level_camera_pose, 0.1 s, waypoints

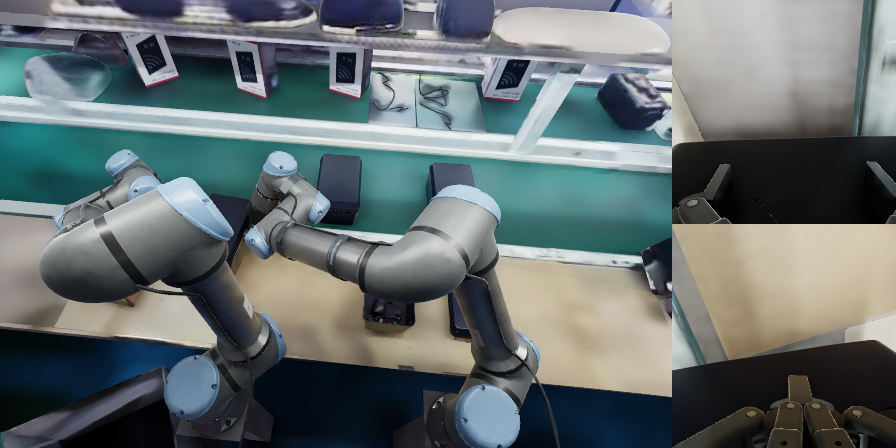R -248 907 573, -41 90 -15, -20 -24 -95, 0. L -407 924 601, 36 93 -7, 19 0 98, 88. Camera 1022, 1 82 57, 100 -2 0
R438727393459590485480476405000 L398731400536593493519500598088

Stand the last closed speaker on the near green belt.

R439727399458590484480474405000 L401731407536593491523500597088
